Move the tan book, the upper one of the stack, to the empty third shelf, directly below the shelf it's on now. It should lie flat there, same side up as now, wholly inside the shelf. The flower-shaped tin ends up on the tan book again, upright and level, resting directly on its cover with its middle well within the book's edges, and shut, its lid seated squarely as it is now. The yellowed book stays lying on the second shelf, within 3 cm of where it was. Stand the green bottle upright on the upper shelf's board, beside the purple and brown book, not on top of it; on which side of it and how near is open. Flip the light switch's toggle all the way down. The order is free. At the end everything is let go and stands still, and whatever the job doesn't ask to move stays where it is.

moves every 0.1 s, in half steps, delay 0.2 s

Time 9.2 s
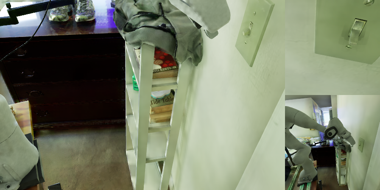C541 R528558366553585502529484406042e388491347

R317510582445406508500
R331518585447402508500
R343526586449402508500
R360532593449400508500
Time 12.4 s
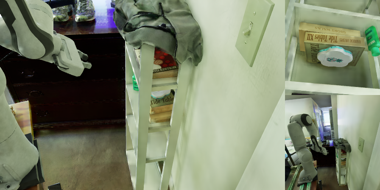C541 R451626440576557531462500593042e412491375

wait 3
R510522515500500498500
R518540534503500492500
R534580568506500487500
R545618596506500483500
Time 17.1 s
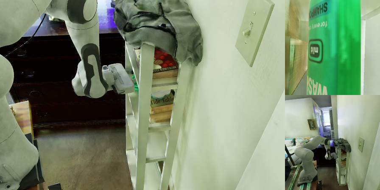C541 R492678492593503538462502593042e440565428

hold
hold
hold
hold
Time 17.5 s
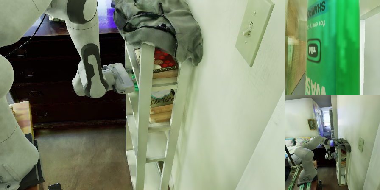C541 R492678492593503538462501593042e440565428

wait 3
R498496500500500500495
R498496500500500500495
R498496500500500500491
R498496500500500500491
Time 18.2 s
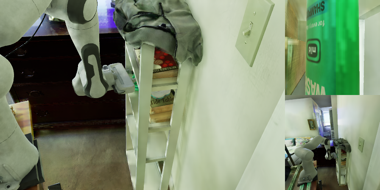C541 R492678492593503538462501593036e440565428

R498496500500500500495
R498496500500500500496
R498496500500500500494
R498496500500500500495
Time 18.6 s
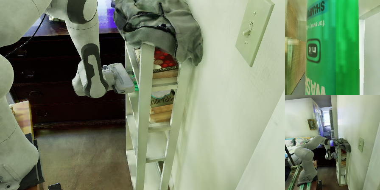C541 R492678492593503538462501593024e440565428

hold
hold
hold
R500498500500500500506
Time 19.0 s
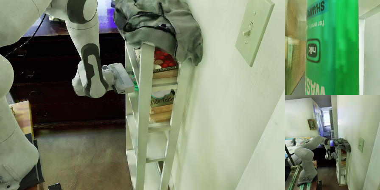C541 R492678492593503538462501593023e440564428

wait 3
R496490498500494500500
R492480497500486500500
R484480496500472500500
R481484494500462500500
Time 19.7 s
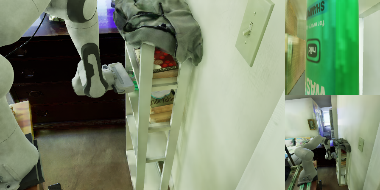C541 R492677492592503539461501592023e440563428

R475490489498456500500
R471494489498452500500
R473500491498458500500e456480515
R479504493498466500500e447492520
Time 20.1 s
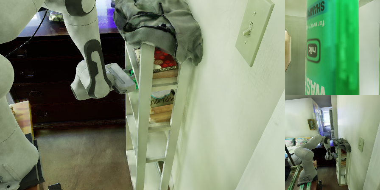C541 R488675492583503555445500583023e439559428

R484508500498476500500
R485512508500484498500
R491510509500490498500e466514514
R499510506e475514511
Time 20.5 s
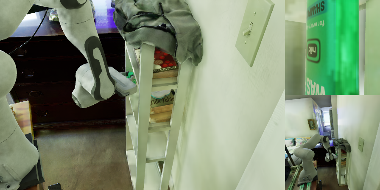C541 R485676490573504568432500573023e435557430

R504510504
R505510505
R504512502
R504512502
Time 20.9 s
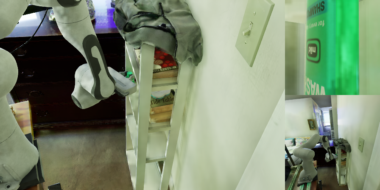C541 R484676490571504570430500571023e432557431

R504512502
R504512504
R503510506
R503506506
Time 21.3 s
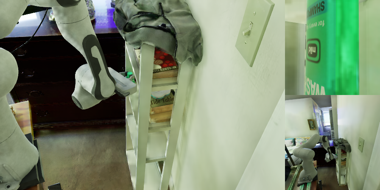C541 R484677490571504571429500571023e431558431

R504504504
hold
hold
hold
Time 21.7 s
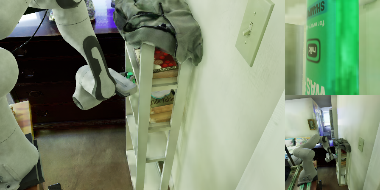C541 R485678491570503571429501570023e431559431

hold
hold
hold
hold
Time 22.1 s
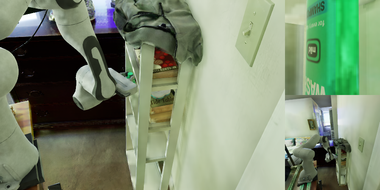C541 R485678491571503571429501571023e431559431

R498500500500500500528
R498500500500500500528
R498500500500500500518
hold
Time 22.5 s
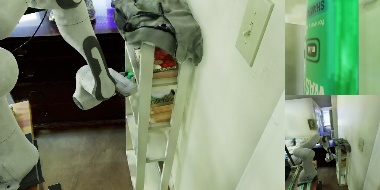C541 R485678491571503570430501571042e431560431

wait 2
R496498500498512502500
R494498497498522502500
R488498499498536502500
R486496500494544501500
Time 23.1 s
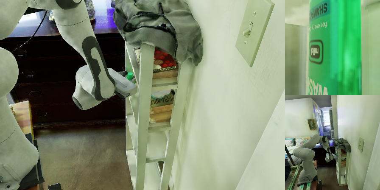C541 R485678490573503568432500573051e430560431

R486496502492548501500
R490496503492548501500e498504500
R498508502494542501500e504518500
R504520502494534501500
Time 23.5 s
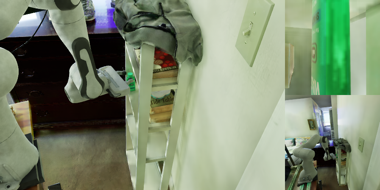C541 R482678489587505550450499587051e429560432

R505538505494528499500
R508548503494524497500
R509550505494522497500
R511546505495520495500
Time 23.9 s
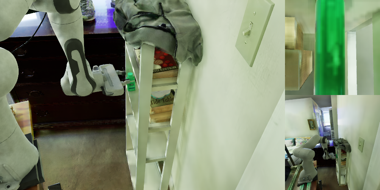C541 R481680489594507534466498594051e428563432

R511530505495514495500
R513514506494510497500
R513502506494506497500
R513494506494506497500
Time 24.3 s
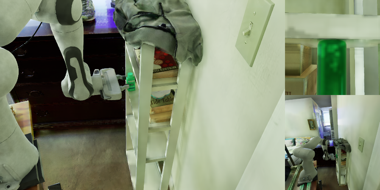C541 R481687488596506527473499596051e427570433

R511492505494504497500
R510494503494504499500
R510496501
R506498501
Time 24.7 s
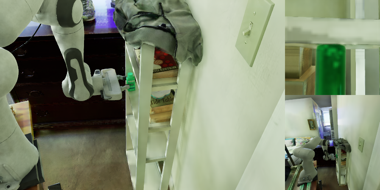C541 R481687489597506526474500597051e428572433

R504498502
hold
R496498504
R496498504
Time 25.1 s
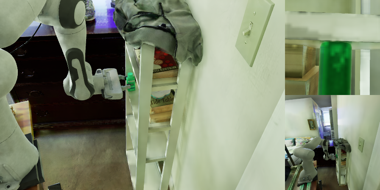C541 R483687489597507523477501597051e430572432

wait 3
R500498502500498498495
R500498500500498498495
R500500500500498498491
R498500500500498500491
R498500498500498500491
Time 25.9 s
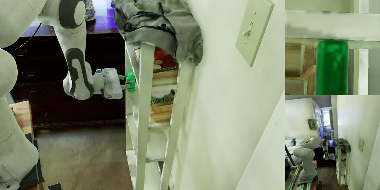C541 R482686489597506524476501597042e430572432

R498500498500498500491
R500500498500500500491
R500500498500500500491
R500500498500500500494
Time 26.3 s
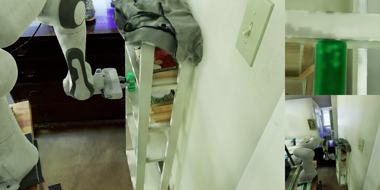C541 R482686489597506524476502597022e430572432

R500500498500500500495
R500500498500500500495
R500500498500500500506
hold
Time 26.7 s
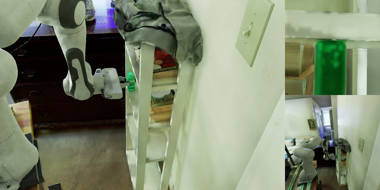C541 R482686489597506524476502597020e429571432

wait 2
R490488497502498500500
R481474494
R457470485502490500500
R438466479502484502500
R443446457504490502500
R457426439504498500500
R476396409504508500500
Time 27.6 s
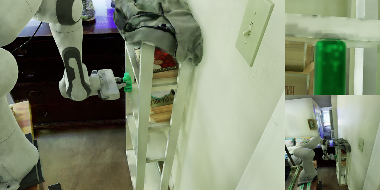C541 R477686487596506528472503596020e427568433

R490372382506518503500
R494356362505526505500
R493346352505528507500
R491342348505530507500
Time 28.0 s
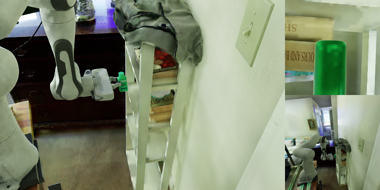C541 R473675475596503527473503596020e425557432

R492342346505530507500
R504344358505530507500
R515348369505528507500e497340401
R535356393507528509500e499350391
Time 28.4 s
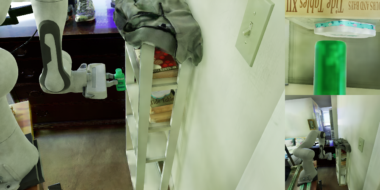C541 R473655454599504513486503599020e426536425

R548364413509526511500
R551390440509524511500
R547410457505520511500
R529442475503514508500
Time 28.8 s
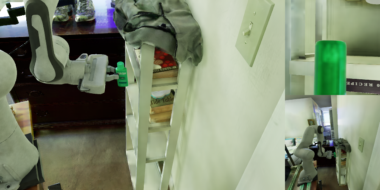C541 R478636439600505502498500600020e426517413

R512468487501510506500
R501486494500506504500
R496494496498506504500
R498496498498506504500
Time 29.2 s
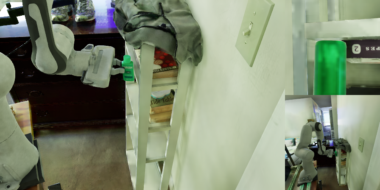C541 R483628435600507497503498600020e426509405

R498494500498506504500
R498494502
R500492504
R499492506
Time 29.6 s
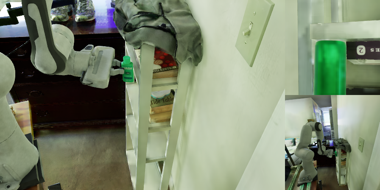C541 R483628434600508496504499600020e426508404

R501494506
R502498502
hold
R502504498
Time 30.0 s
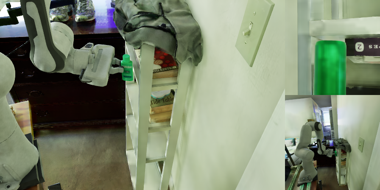C541 R483627435599509495505499600020e425508403

R502504500
hold
hold
hold
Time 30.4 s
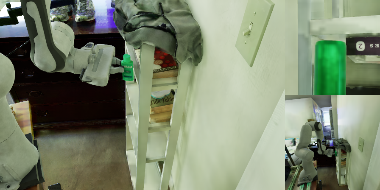C541 R483627435599509494506499600020e426507403

R514506500
R530508497
R545512497
R557514497
R556516500
R550518502
R542520503500494498500
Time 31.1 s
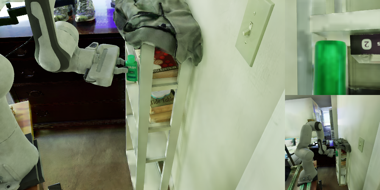C541 R488627434599509492508499600020e428507402

R534520506498492498500
R526522505498492498500
R517524506498494500500
R513526506500494500500
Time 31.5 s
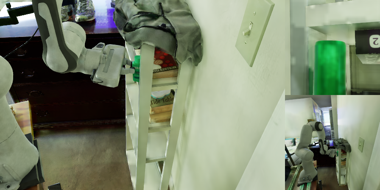C541 R493627433599509492508498600020e430508402

R511524507500494498500
R511522505500494498500
R511520505500494498500
R511518505500494498500
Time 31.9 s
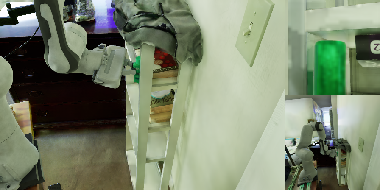C541 R494628433599510492508499600020e431509402

R511516505500494498500
R512516503500494498500
R510514503500494498500
R506512501
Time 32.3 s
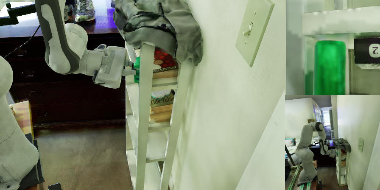C541 R494629434599510493507499600020e431509403

R500506502
R498506502
R496506502
R496504502
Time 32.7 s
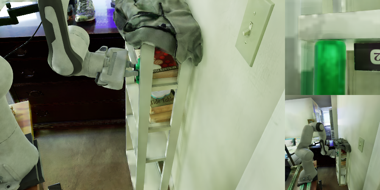C541 R496630434599509494506500600020e432510404

R496504502
R496504502
R496504502
R496504502
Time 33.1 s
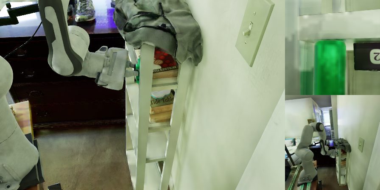C541 R496630434599509495506499600020e432510404

R496504502
R496504502
R496504502
R496504502500500500517
R494504499500500500517
R484500500500500500511
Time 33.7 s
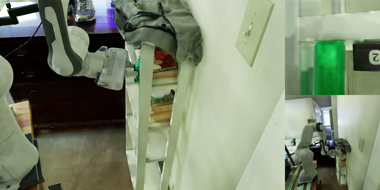C541 R495630434599509495505499600022e432511405

R478492501
R455484503
R435478503
R418480497494504497500
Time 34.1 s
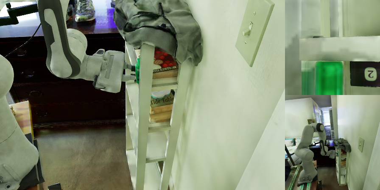C541 R492633435599510497503499600036e431512406

R410484494486500496500
R433502490468490496500
R459520489448482496500
R485540488428474496500
